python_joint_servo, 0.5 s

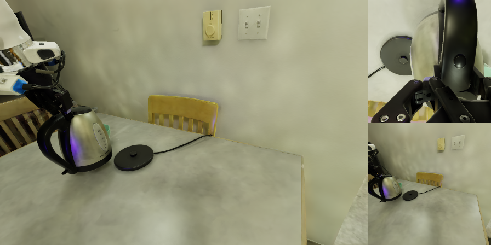R joints -3 -5 14 -140 7 151 -9, 532 111 254, 25 10 -96, -23 97 4, 44. Camera 279 -473 460, 76 46 -45, 48 -87 -8
arm.servo_j([-0.050, -0.089, 0.249, -2.436, 0.122, 2.638, -0.156])
arm.gripper.move(0.044)

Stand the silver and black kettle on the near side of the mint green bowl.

arm.servo_j([-0.054, -0.199, 0.536, -2.536, -0.074, 2.642, 0.466])
arm.gripper.move(0.004)
